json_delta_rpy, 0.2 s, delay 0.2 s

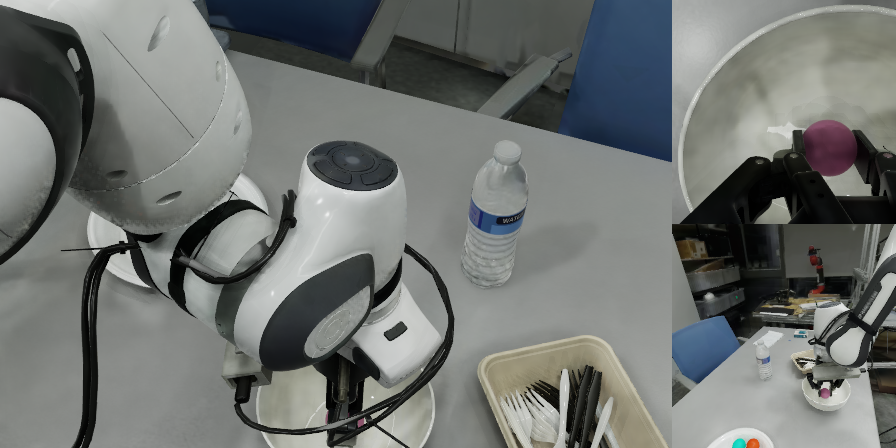R 513 -50 42, -1 1 -100, 83 55 0, 39. Camera 105 -353 835, 56 43 -71, 61 -79 0

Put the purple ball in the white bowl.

{"arm": {"position": {"x": 0.1, "y": -0.1, "z": 0.2}, "rotation": {"roll": 0.3, "pitch": 0.0, "yaw": 0.3}, "grip": 0.58}}
